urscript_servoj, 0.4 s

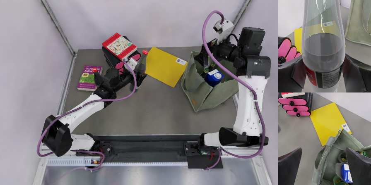R joints -5 79 111 -61 -34 -20, 334 -251 418, 77 50 -40, 55 -83 2, 86. L joints -36 74 52 17 10 6, 344 29 278, 70 -71 -8, -72 -69 -8, 58. Camera -172 13 959, 49 3 -87, 0 -100 -4
servoj([-0.0959, 1.3723, 1.9353, -1.0677, -0.5937, -0.3420]) # right
rq_move(0) # right
servoj([-0.6234, 1.2956, 0.9130, 0.3047, 0.1815, 0.1007]) # left
rq_move(85) # left

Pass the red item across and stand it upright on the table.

servoj([-0.2401, 1.4400, 1.9215, -1.2385, -0.6743, -0.5417]) # right
servoj([-0.6057, 1.2841, 0.7809, 0.4758, -0.0449, 0.0659]) # left
rq_move(202) # left
